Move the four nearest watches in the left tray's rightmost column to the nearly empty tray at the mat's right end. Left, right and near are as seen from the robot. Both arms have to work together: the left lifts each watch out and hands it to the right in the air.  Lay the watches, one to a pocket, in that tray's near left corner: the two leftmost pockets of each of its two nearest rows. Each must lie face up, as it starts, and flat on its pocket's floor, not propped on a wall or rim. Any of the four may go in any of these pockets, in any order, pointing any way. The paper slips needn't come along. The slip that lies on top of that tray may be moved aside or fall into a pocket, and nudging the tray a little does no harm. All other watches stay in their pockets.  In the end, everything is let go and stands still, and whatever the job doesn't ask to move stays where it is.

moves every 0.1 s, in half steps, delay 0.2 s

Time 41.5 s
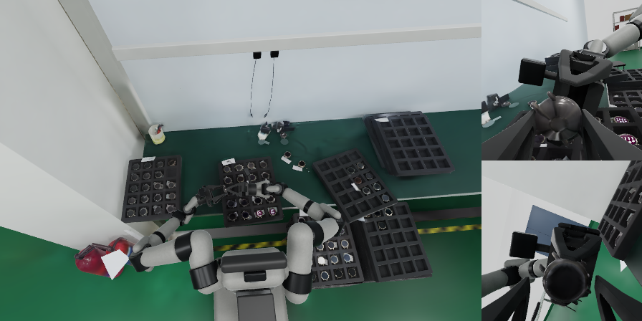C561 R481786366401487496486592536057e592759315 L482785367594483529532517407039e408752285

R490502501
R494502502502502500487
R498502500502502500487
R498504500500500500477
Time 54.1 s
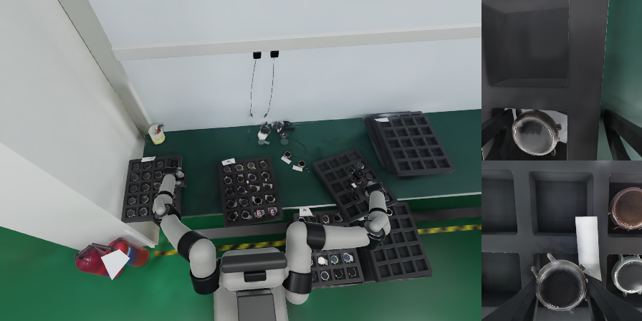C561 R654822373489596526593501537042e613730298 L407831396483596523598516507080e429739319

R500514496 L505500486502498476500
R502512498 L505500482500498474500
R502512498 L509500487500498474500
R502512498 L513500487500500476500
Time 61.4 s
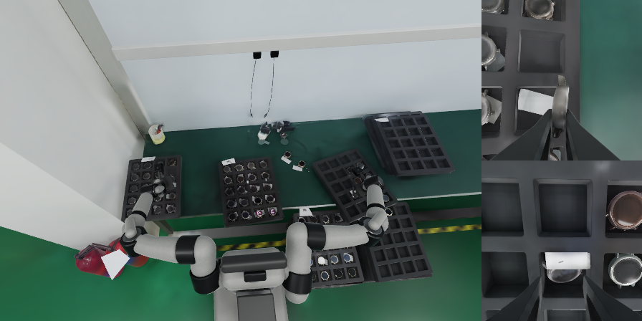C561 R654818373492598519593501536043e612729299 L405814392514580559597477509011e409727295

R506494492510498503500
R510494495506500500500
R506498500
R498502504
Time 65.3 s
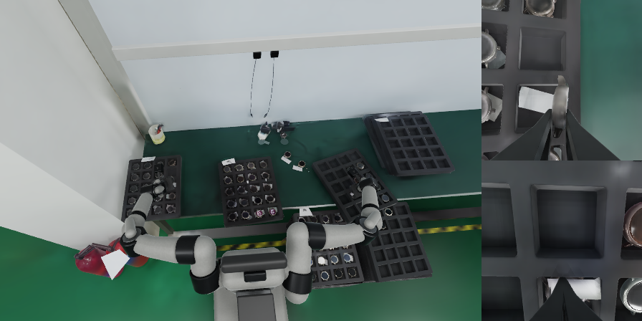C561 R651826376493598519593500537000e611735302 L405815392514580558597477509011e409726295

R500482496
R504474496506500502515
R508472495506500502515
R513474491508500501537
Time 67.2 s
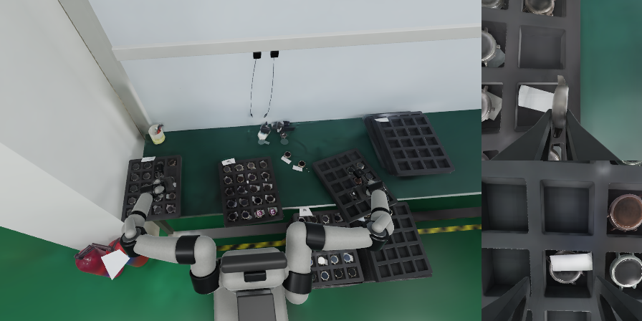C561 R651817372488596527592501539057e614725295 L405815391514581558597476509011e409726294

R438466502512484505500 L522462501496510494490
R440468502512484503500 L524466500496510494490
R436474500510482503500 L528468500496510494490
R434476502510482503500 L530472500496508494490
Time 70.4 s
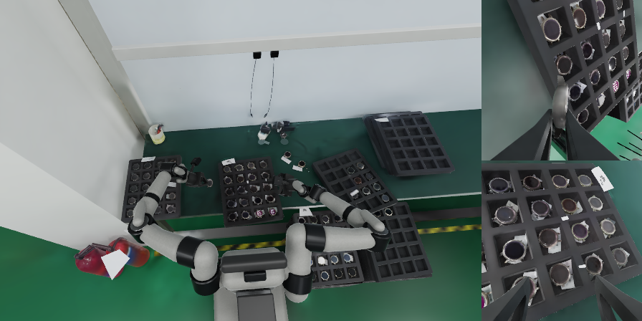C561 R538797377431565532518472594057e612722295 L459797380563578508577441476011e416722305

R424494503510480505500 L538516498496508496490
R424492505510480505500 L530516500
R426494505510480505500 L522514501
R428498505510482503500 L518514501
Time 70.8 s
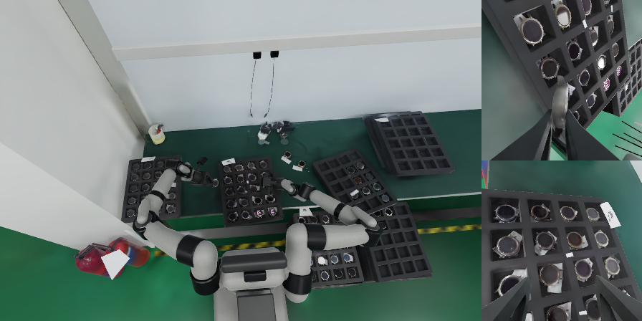C561 R522795377425560527507466594057e610730300 L466798380566575503573437473011e417726309

R428498505510482503500 L514510503
R426498505510480505500 L510504505
R427500507510480505500 L506502504
R427498507510480505500 L506500504
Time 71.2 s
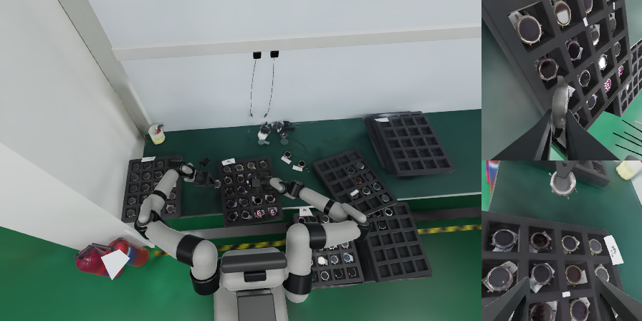C561 R507794378420556522496459591057e606739307 L468800379565576502573437474011e418727309

R424498505510480505500 L506502504
R424498505512482505500 L504502502
R430502504510482503500
R438504502508484502500
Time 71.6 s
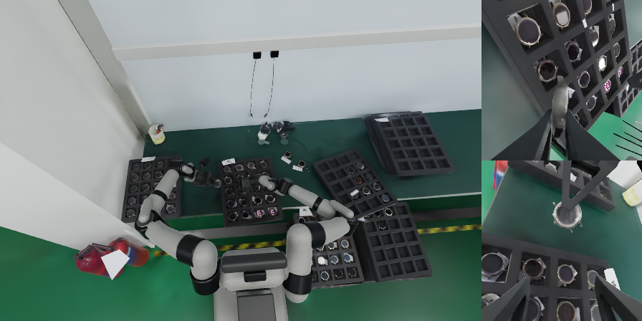C561 R493795380416552515486452587057e599747313 L468800380566575502573437473011e418727309

R452506503506488502500
R462506502502494500500
R470510500
R476508502
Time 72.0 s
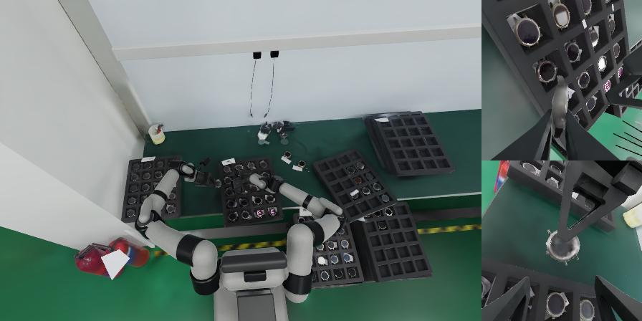C561 R482795380414549511480447583057e592753318 L468800380566575502573437473011e418727310

R480510501
R486512499
R488512499
R490512501
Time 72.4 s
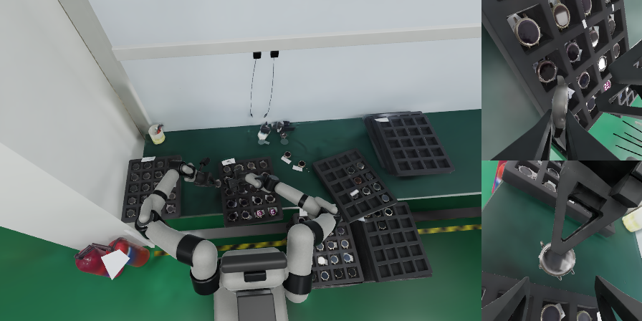C561 R477795381413549510480447582057e588756320 L468800380566575502573437473011e418727310

R490512499
R488512497
R490512497
R496512498
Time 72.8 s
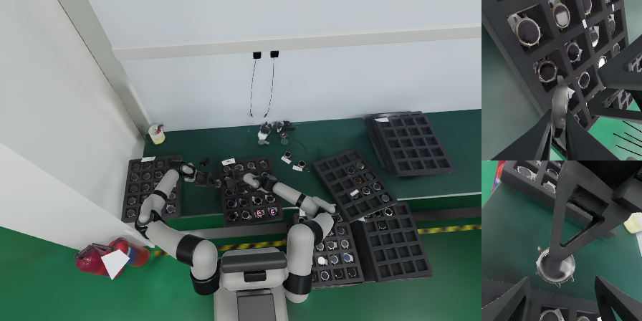C561 R475796382413549510480446582057e586757321 L468800380566575502573437473011e418727310

R500510500
R502508500
R500506498
R500506498
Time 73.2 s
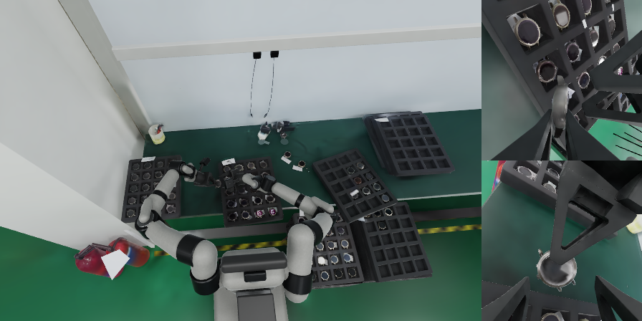C561 R474797382413549510480447582057e585757321 L468800380566575502573437473011e418727310

R500506498
R500504498
R500504500
hold
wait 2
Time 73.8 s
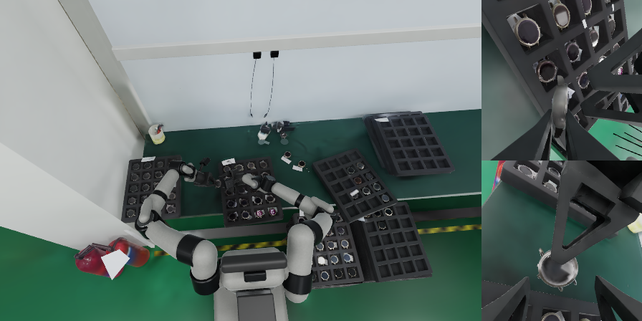C561 R474797381414549510479447582057e585757321 L468800380566575502573437473011e418727310

hold
R496504498490508505500
R490508497481518513500
R486506495477522517500
R484498497479524519500
R482494501489514511500
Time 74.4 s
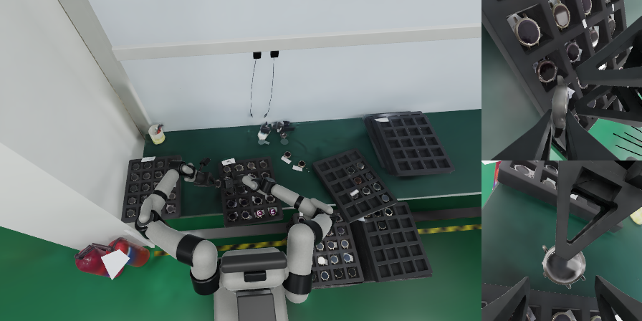C561 R474801381413548512487454588057e585760320 L468800380566575502573437473011e418727310

R484494501498504506500
R486494505
R489496509
R491496509
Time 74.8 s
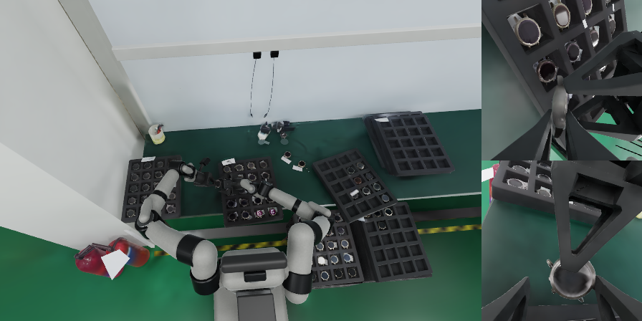C561 R471802379411544514496461592057e584763319 L468801380566575502573437473011e418727310

R492498507
R494496508502502502486
R498494508502502502486
R500494506502502502477
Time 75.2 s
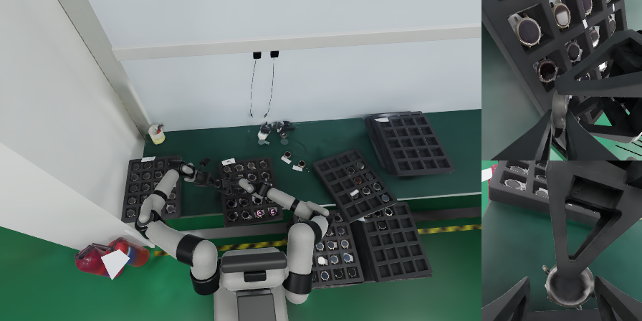C561 R469802380411544515496461592054e582764319 L468801380566575502573437473011e418727310

R502494506500502502485 L502496502
R500494504500502502489
R500494504502502502490
R500496504500502500490
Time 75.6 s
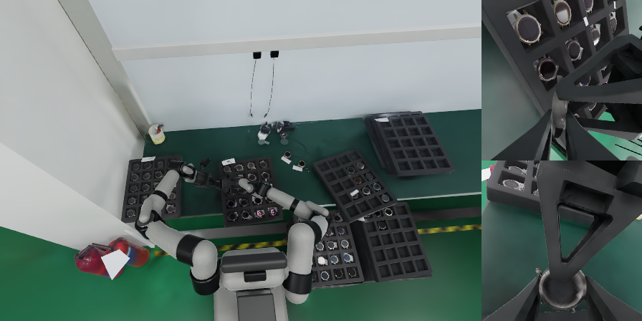C561 R468802381411544515496461592039e582764319 L468801379566575502573437474011e418728310

R500496504
R500498504
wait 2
L500500500500500498514
L500500500500500498513
L500502498498500500511
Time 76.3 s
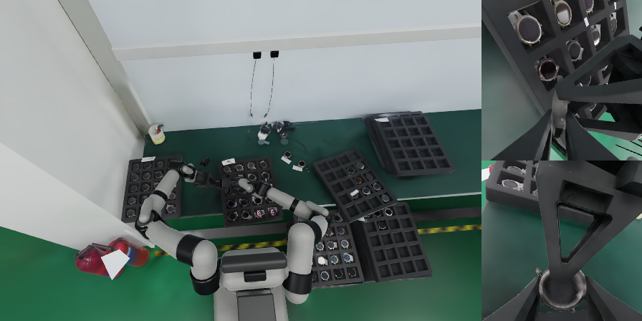C561 R468802381411544516497461592039e581764319 L468801379565576502573437474011e418728310

hold
hold
hold
hold
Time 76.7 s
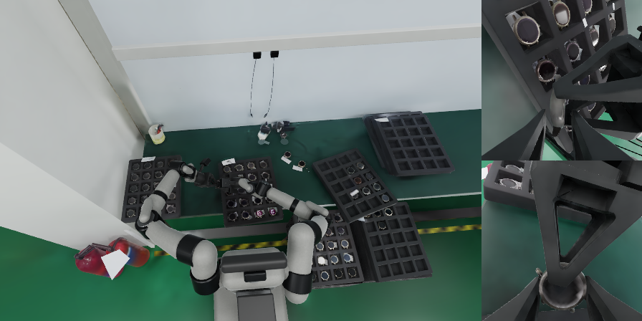C561 R469802381412544516498461592039e581764319 L469801379566575502573437474022e418728310

L494498500500500500507
L492492499500500500507
L482480499500500500510
L472470500502500500507
R516494497 L466470504502498502519
R534488494 L472478502502498502517
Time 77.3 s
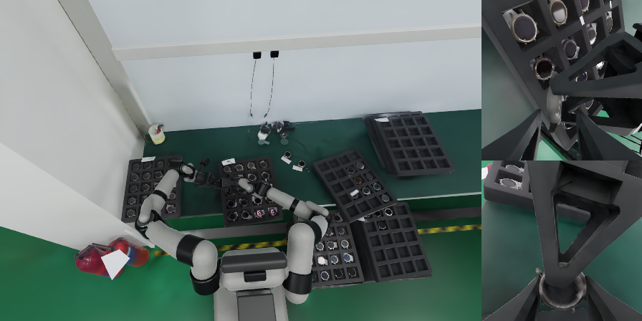C561 R469802381412544516498461592039e582764319 L468800379567574501572436474032e418727309

R559490492 L476482500500498504523
R574494495 L466484498500496506516
R580494499 L462484502503494510525
R580498495 L458486499503492512518
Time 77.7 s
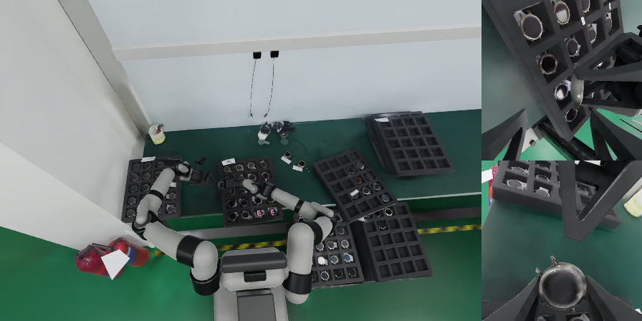C561 R475800379411543516497462592039e587761317 L463796379566575502573437475059e417724308

R579500493500502498490 L462490498501492514510
R579502493498504498490 L464492498501494512500
R579502493492510496490 L462500494501494512500
R578500495490516493490 L460502494501492514500
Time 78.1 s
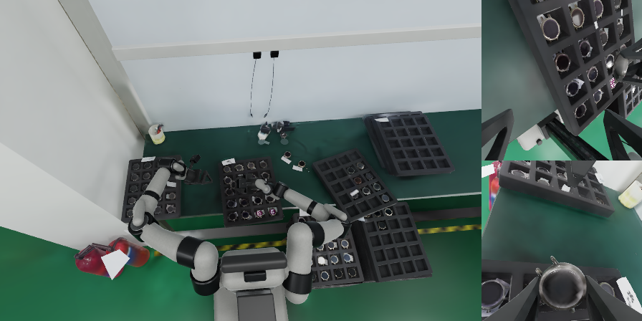C561 R490799378412544517498461592039e597755312 L456793380560580507579443477080e416721305

R578500495491518491490 L460504495501492514500
R580504497491520491490 L464502498501494512500
R582504497491520491490 L464504498501492512500
R580504495491520491490 L462506498501492512500
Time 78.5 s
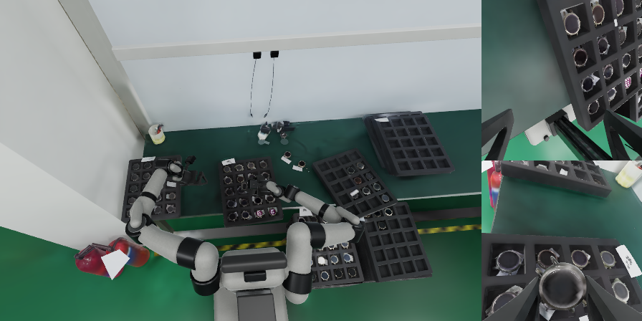C561 R505799376415548521506468595039e605746306 L449794379552585509584450481080e415719304

R581504493489518491490 L460506497501492514500
R579504493491518491490 L460506497503492514500
R579504493491518491490 L462508498503492512500
R577504491489518491490 L460508497501492512500
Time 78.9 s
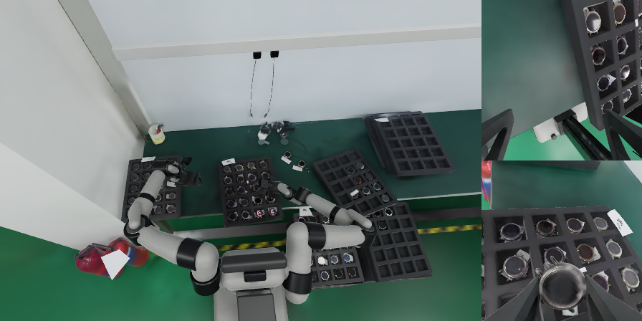C561 R520800375420554528517475595039e610736300 L443795378545589511589457484080e414718302

R579502491491518491490 L464510498501492512500
R577502491491518491490 L464510498501492512500
R577504491488520493490 L460512495501492514500
R575502491490518493490 L460512497503492514500
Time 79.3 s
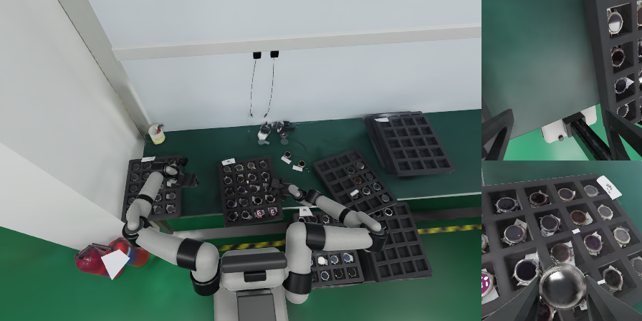C561 R535801374427560533527481594039e613726294 L437797378537592514593465488080e413717301

R577502491491518491490 L462512498503490512500
R577502491491518491490 L462512496501490512500
R579502491491518491490 L464514496501492512500
R581504489491518491490 L464516496501492512500
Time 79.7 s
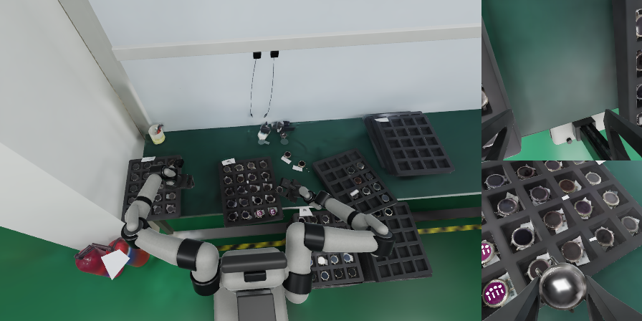C561 R549802372434566537538487592039e614717289 L431799378528595517596473493080e413717300

R583506489489518491490 L462518496501492514500
R583504491489518491490 L462520494499490514500
R579504489488518493490 L464522492499490512500
R581506487488518493490 L466522494501492512500
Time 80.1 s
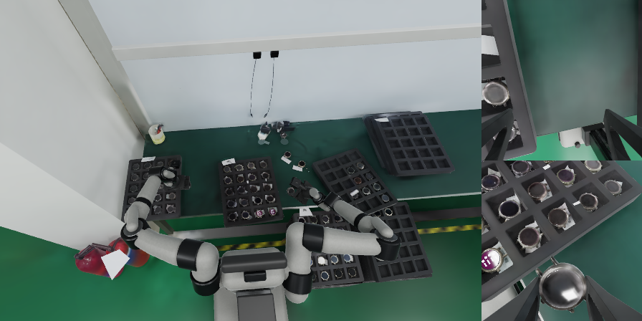C561 R564802370442571540549491587039e613710286 L425802378518596519598482497080e413717299

R581508485487518491490 L468522494501492512500
R581506485487518491490 L466524492501492512500e508492502
R579506487489518491490 L466524492501492512500e510490505
R581508485489518491490 L470518500501492512500
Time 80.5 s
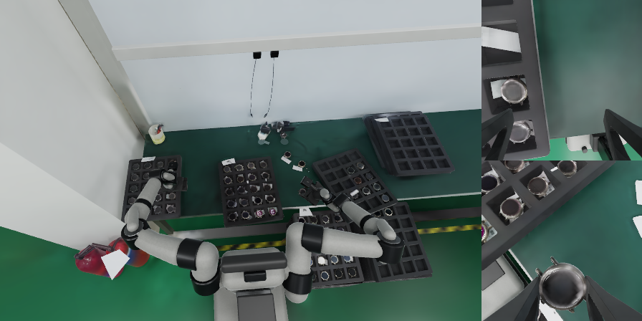C561 R579803368450577541559495581039e612706283 L419806377509597520599490502080e413718299

R579508485486518493490 L483510513505494510500
R579506485486518493490 L482518507503494512500
R579504487488518493490 L480526501501494508500
R579504487489518491490 L484534497e511502515
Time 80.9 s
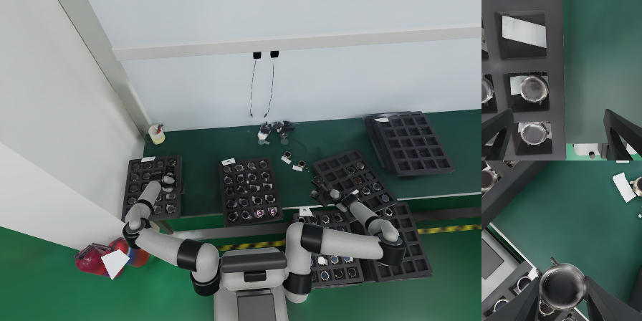C561 R594805366459582540568498573039e612703281 L413810376500598521600498507080e414717300

R579504487489518491490 L488536495e513502515
R577502489488518493490 L492528501
R579502491488518493490 L499518514
R579504489488518493490 L498522506
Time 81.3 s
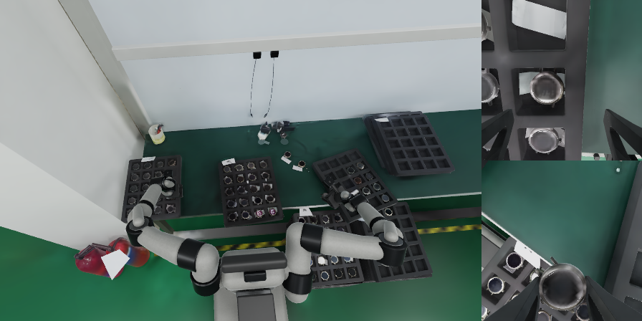C561 R608806363468587537577501564039e611702281 L409818374497598519600501509080e415719302

R575506489490518493490 L500524500
R573508487488516493490 L500518502
R571510488488516493490 L502508504e511494511
R571510490488518493490 L502502506e513490511
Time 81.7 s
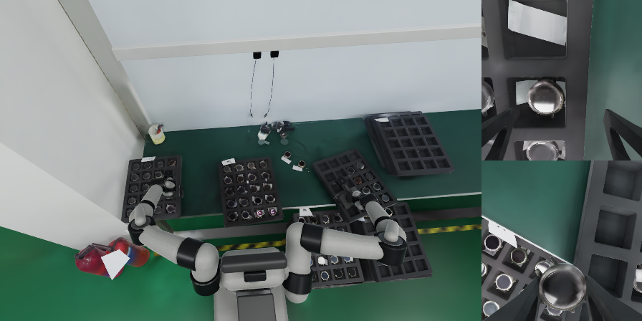C561 R625807361478591534585501553039e612703281 L409821374497598520600501509080e416721303

R571512488488518495490 L502496504
R569514490488516495490 L503494510
R569516490492514496490 L504496506
R567518490494510498490 L502500504
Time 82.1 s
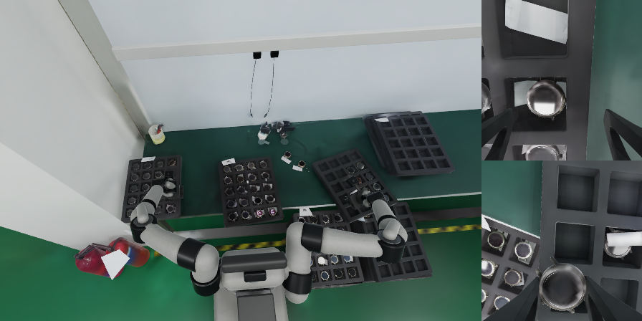C561 R639809359486595529591500542039e613706284 L409822374497598520600501509080e417720304

R565522486494504498490
R555522491 Le510490507
R538520494 Le511490509
R526520496 L500496502
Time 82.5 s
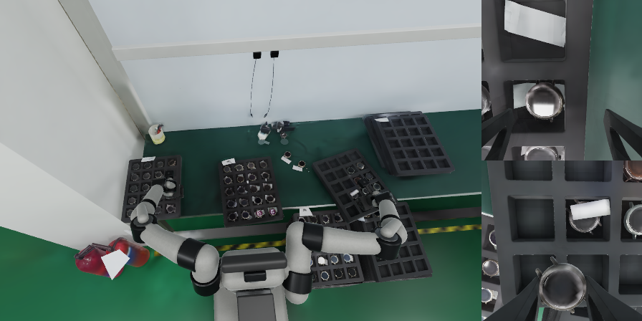C561 R653812356490596526593500536039e614711287 L409822375497598521600501509080e417720305

R522520497
R518518499
R514516499
R510510499
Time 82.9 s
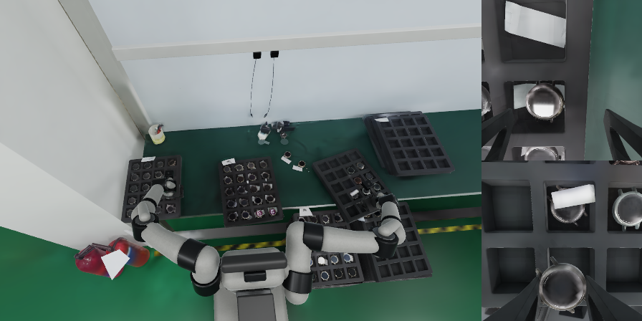C561 R659816356490596526593500536039e614716289 L409822375497598521600501509080e418719305

R508510499
R506510500 Le512492507
R504510502 Le511490509
R502510502 L502496504
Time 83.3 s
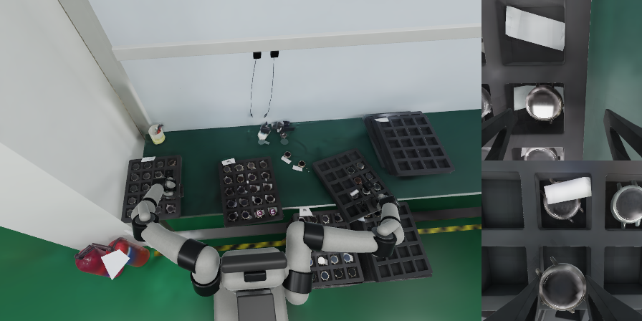C561 R660819355490596526593500536039e615719290 L409822375497598521600501509080e419718305

R504510500 L504494506
R504504500
hold
R504496500
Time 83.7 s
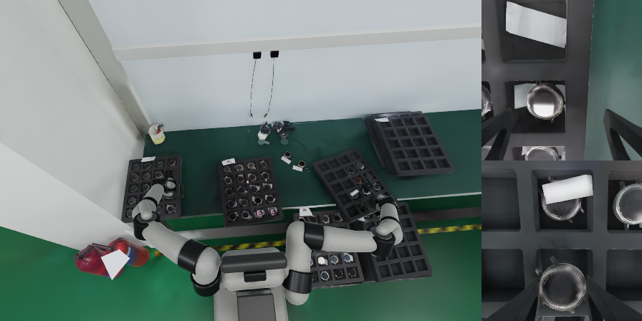C561 R660821355490596526593500536039e615721290 L409822375497598521600501509080e420718306

R504496500 L500504498
R502498500 L498504496
R502498500
hold
